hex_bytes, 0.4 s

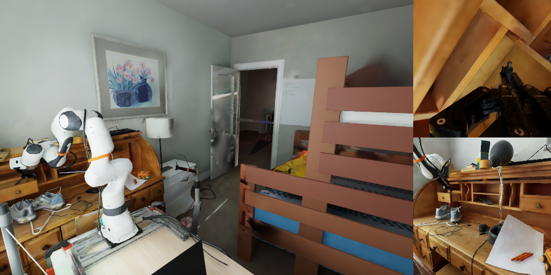R -1211 532 1235, -65 66 38, 75 65 15, 10. Camera 971, 0 21 98, 100 0 0

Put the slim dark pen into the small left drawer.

7B47E388A8098066DEFF8
